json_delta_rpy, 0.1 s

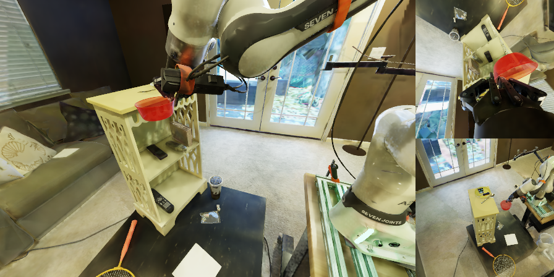R 607 95 755, 54 -28 -80, 65 73 19, 6. Camera 295 474 902, 39 -76 -52, -90 -44 -4

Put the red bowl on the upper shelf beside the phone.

{"arm": {"position": {"x": 0.5, "y": -2.0, "z": -12.7}, "grip": 0.00}}
